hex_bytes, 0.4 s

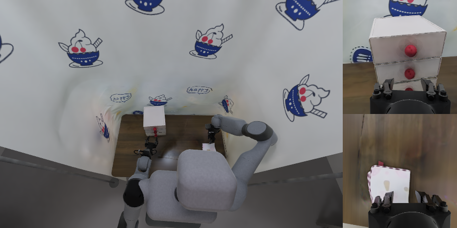R 354 1270 416, 0 98 -19, -6 19 98, 51. L -137 1217 431, 11 47 87, 99 1 -12, 62. Camera 1362, 1 88 47, 100 -2 0

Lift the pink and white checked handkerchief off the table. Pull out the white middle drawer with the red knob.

7F380280B80E7F87F170380480C8047F17F97FB517
